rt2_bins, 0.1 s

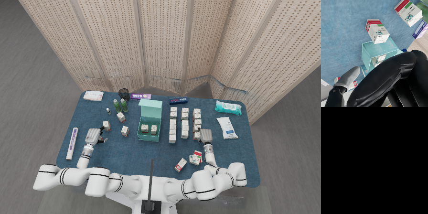R 405 -303 82, 24 48 -84, 95 6 30, 49, tips -22 93 127, -32 138 135, -30 88 80, -45 93 66, -61 88 57. L 314 353 212, 40 -59 -70, 90 11 42, 50, tips -4 85 133, 11 132 144, 18 90 83, 33 90 74, 51 91 69. Camera -86 -44 1317, 50 4 -86, 7 -100 0

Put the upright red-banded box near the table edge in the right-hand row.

0 127 129 137 128 128 128 112 128 128 128 128 128 128 128 128 128 128 128 128 128 128 128 128 128 128 128 128 128 117 128 128 128 128 128 128 128 128 128 128 128 128 128 128 128
